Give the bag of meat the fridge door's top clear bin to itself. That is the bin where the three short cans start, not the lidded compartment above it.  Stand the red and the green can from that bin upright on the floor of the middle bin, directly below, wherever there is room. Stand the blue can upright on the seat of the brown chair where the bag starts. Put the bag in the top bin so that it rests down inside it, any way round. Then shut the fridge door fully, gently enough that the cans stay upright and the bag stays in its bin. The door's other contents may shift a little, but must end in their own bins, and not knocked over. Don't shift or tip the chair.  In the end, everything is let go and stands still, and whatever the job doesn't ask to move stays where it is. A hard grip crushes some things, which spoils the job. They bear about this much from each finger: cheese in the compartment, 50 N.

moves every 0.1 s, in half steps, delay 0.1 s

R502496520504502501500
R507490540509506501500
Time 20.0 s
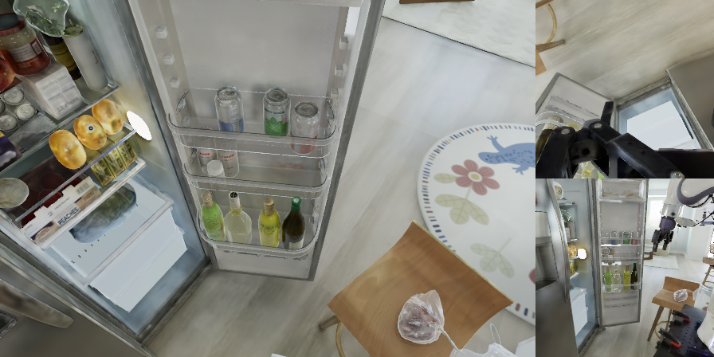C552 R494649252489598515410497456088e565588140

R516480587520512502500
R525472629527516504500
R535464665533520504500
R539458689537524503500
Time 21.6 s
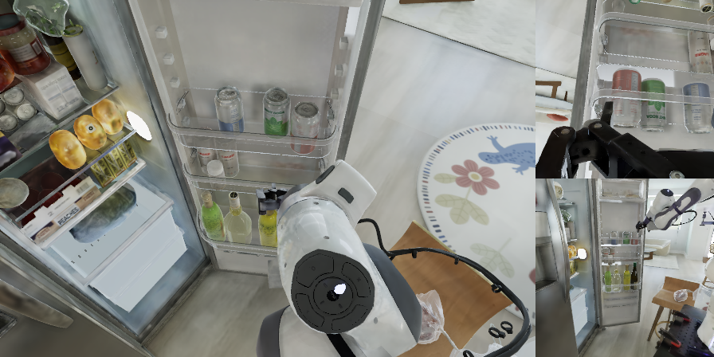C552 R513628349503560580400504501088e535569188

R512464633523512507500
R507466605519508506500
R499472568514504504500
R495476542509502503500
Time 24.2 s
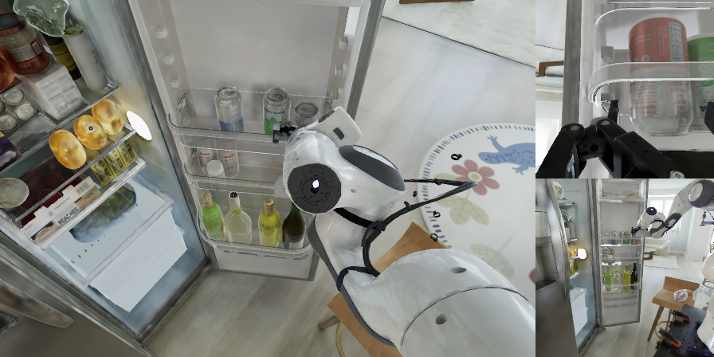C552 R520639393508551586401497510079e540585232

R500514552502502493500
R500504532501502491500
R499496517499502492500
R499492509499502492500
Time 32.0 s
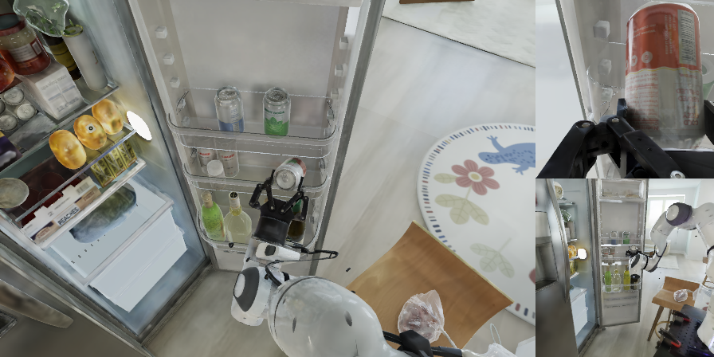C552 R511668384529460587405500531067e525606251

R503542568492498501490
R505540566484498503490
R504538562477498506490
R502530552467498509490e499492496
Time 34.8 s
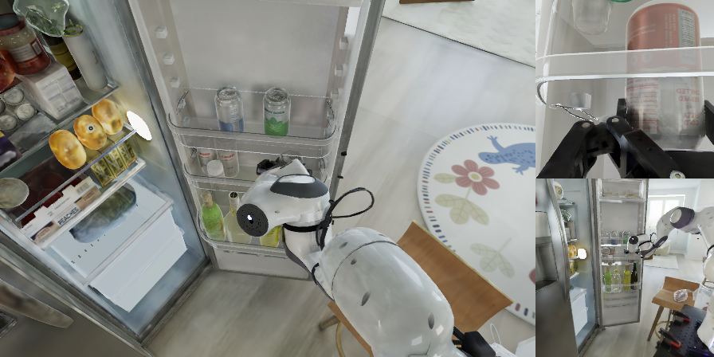C552 R514685404527550582405501530067e536609254

R499504498
R499504498
R499504498
R499504498
R499504498
R499504498
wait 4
R501504497
R501504497
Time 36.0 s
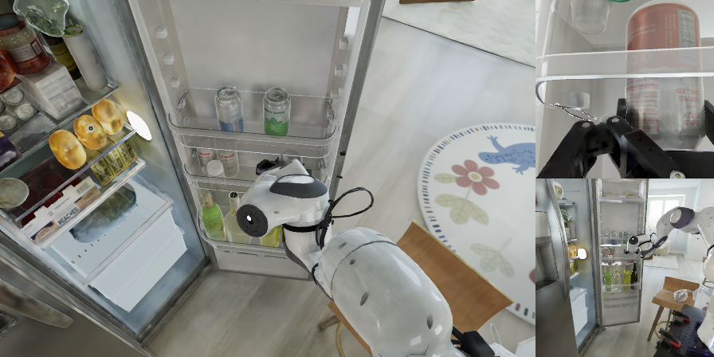C552 R513685404527550583405501530067e536609254

R501504497498502501514
R501504497498502501513
R501504497498502501513
R502502499498502501506
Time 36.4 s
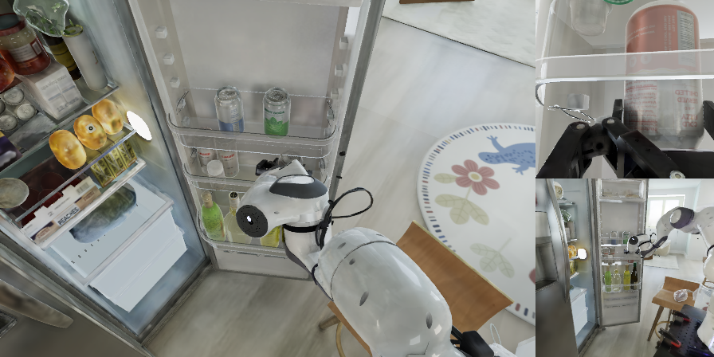C552 R513686404526550582405501530080e536609254

R504494501
R506488500
R506488500
R506488500
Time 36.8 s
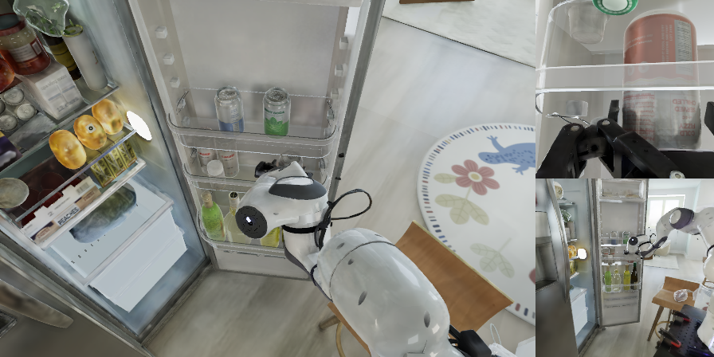C552 R513687404526551582405501530078e536609254

R506490500
R506492498
R506494498
R498492480
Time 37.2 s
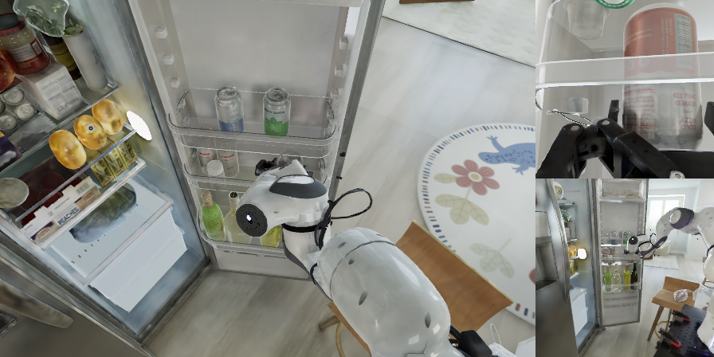C552 R513686404527550582405500531078e536609254

R491490461
R477482417
R465474379
R457460350
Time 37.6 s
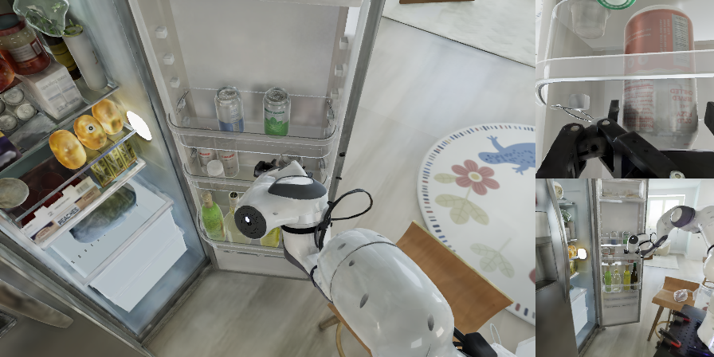C552 R511685399526552582405500530078e535604250

R454446334
R461424351
R469408373505500496500
R478378415
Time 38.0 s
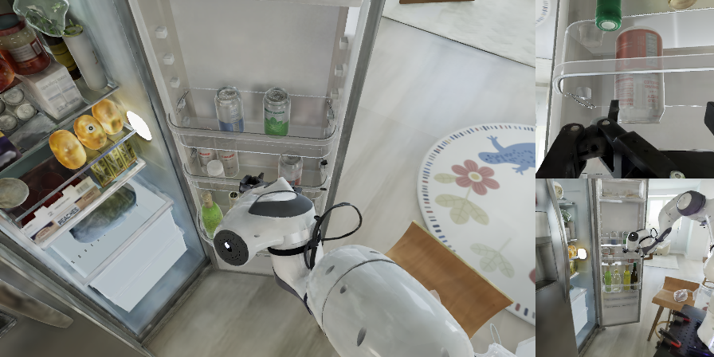C552 R502675382525551582404500529078e533591239

R484356446501500497500
R482338472
R477330489499496498500
R474332498499494498500
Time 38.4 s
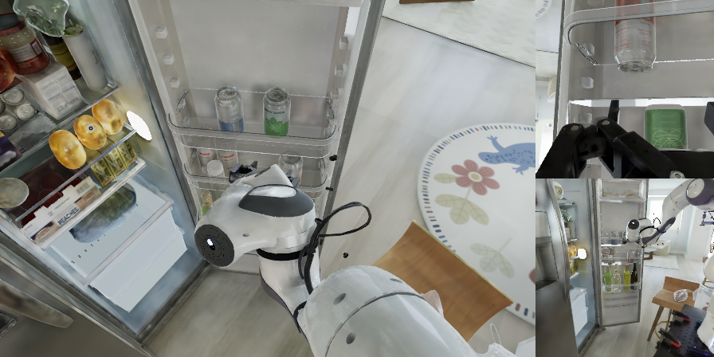C552 R500651377525550583404500530078e532582227

R471338507499492498500
R475360513499492498500
R477382514499494498500
R483420512
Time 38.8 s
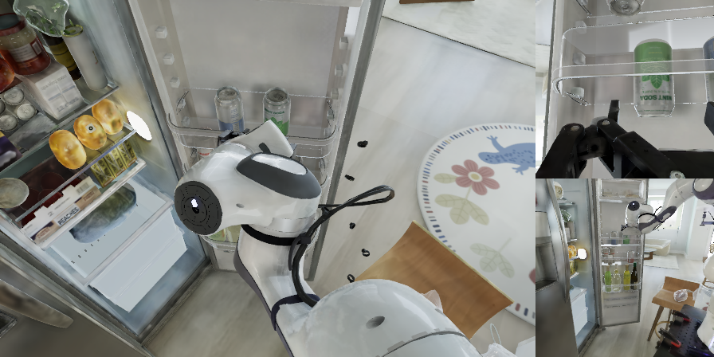C552 R497627378522550584404499526078e532578221

R487446511
R490474509
R494492506
R496500506
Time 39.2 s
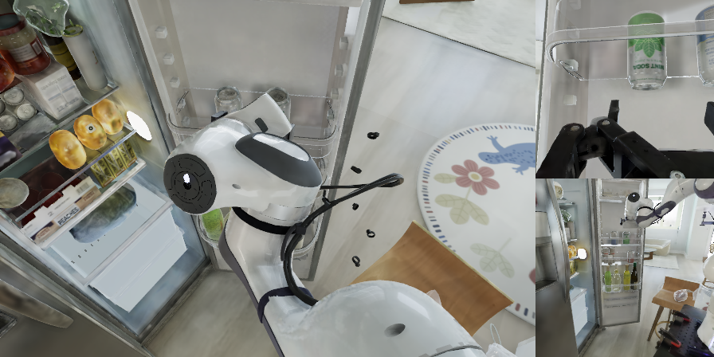C552 R495620379522550584403499525078e532577220

R497504505
R497504505
R497504505
R496504506
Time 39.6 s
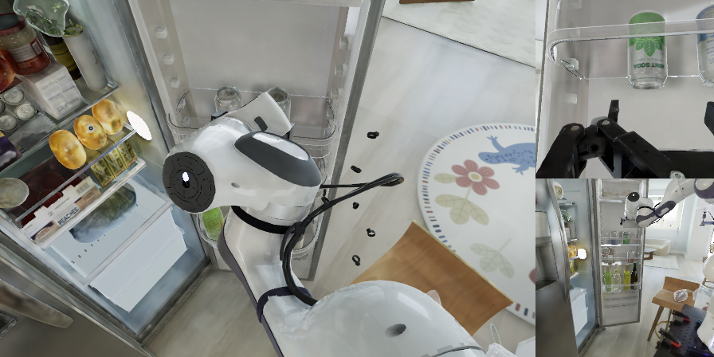C552 R495620378522550584403500526078e532577220

R496504508
R496504508
R498504507
R499502504
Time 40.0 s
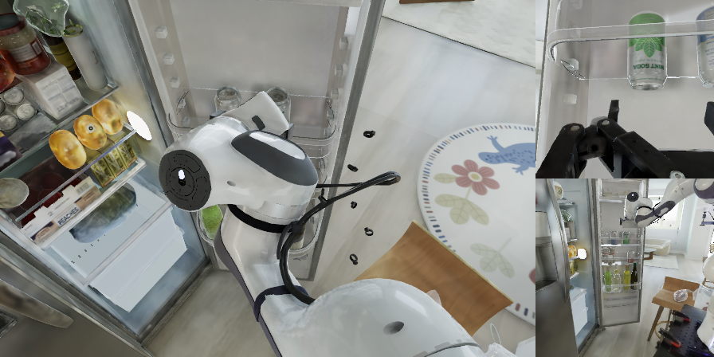C552 R495620379523550583403500526078e532578221

hold
hold
hold
hold
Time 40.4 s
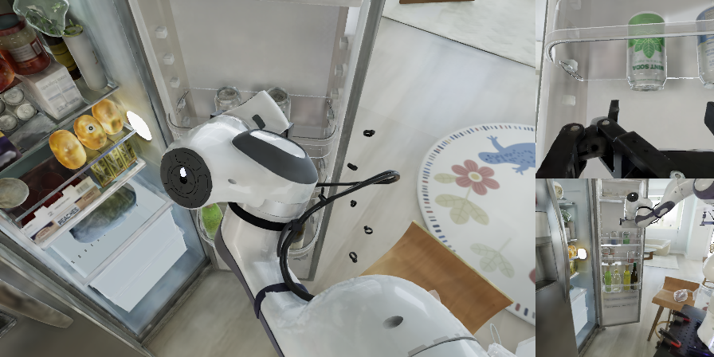C552 R495620379522550583403500526078e532578222

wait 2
R504510513500500500510
R507518529500500500510
R514538563502500499507
R522556594
R527568620
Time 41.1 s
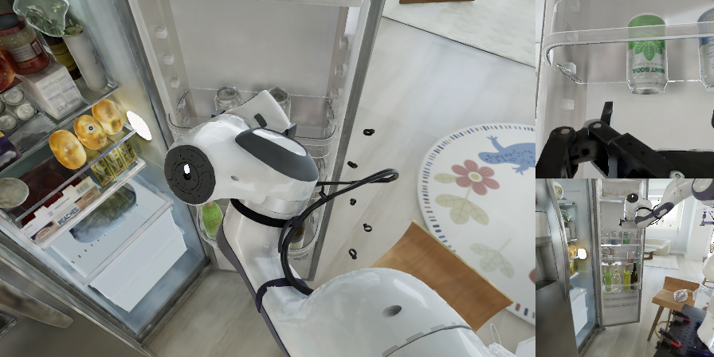C552 R496624384523551583404500526088e533581227

R527576634
R521566628
R513554616504496499500
R506542603506494498500
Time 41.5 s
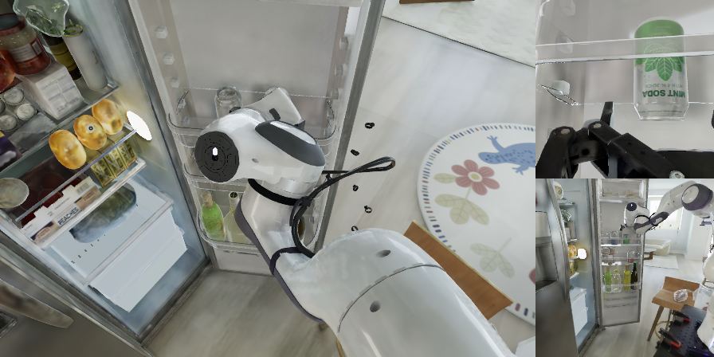C552 R502636399523553582404500528088e534591239

R501532594508494498500
R496522579508496498500
R495516567508496498500
R490506547508496498500
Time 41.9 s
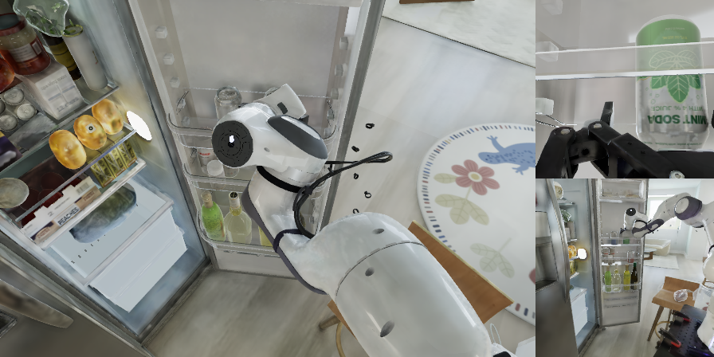C552 R505641409523553582404500527088e534600248

R490498533507496496500
R488492521507496496500
R488490514507496496500
R489490510507498496500
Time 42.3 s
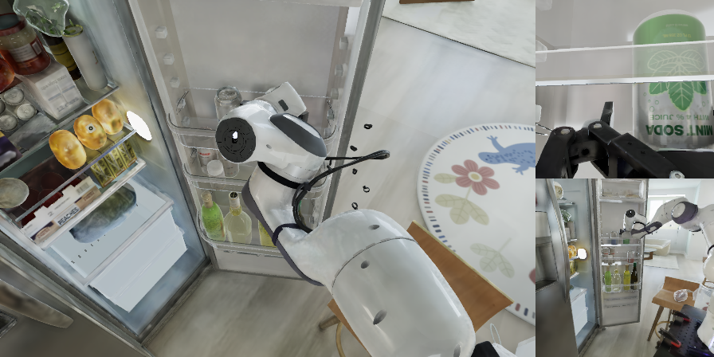C552 R504642412522553582404500527088e533604251

R490492508505498496500
R492496507505498496500
R494498506
R497500505
